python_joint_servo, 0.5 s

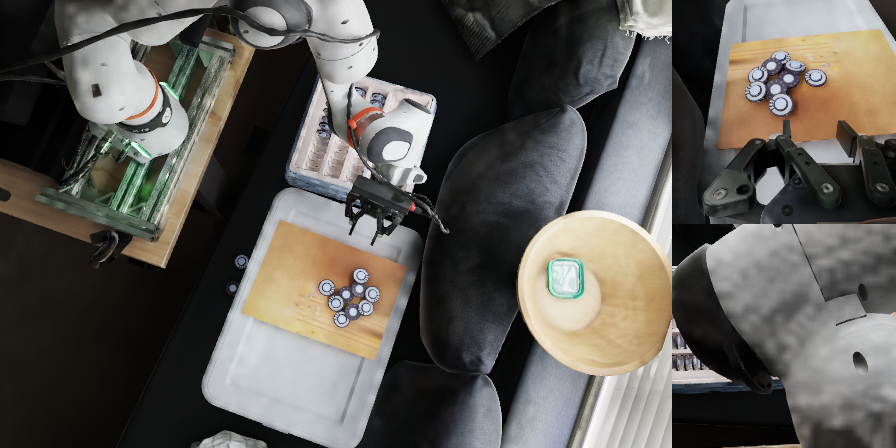R joints 36 56 -26 -110 -36 138 -36, 524 -55 -95, -7 -74 -67, -100 9 0, 53. Camera 553 -318 1200, -7 20 -98, 94 34 0
arm.servo_j([0.628, 0.984, -0.451, -1.921, -0.623, 2.401, -0.626])
arm.gripper.move(0.053)

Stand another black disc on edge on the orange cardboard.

arm.servo_j([0.548, 1.153, -0.452, -1.740, -0.695, 2.361, -0.739])
